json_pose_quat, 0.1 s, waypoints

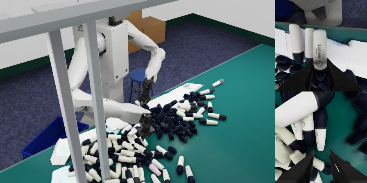R 535 -269 66, -8 10 -99, 47 88 5, 42. L 312 38 56, -11 -17 -98, 20 96 -18, 35. Camera 1203 -1325 1304, -47 68 -56, 82 57 0
{"right": {"position": [0.535, -0.269, 0.066], "rotation": [0.050, -0.239, -0.969, -0.040], "gripper": 0.042}, "left": {"position": [0.312, 0.038, 0.056], "rotation": [0.044, -0.105, -0.989, 0.089], "gripper": 0.035}}

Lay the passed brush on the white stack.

{"right": {"position": [0.528, -0.267, 0.028], "rotation": [0.054, -0.240, -0.969, -0.037]}, "left": {"position": [0.317, 0.044, 0.038], "rotation": [0.040, -0.114, -0.989, 0.085], "gripper": 0.024}}
